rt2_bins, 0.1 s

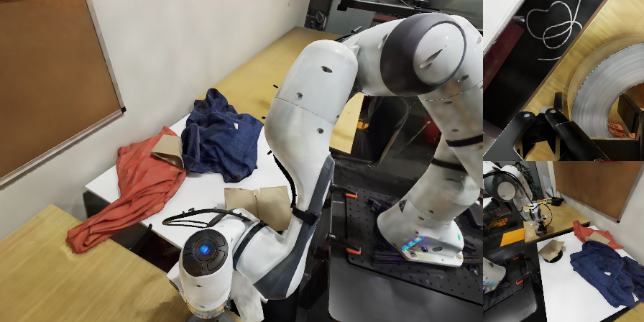R 470 366 36, -3 2 -100, -44 90 3, 61. Camera 408 506 719, 15 -71 -69, -96 -28 8

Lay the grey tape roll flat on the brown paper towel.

0 128 128 128 128 128 128 76
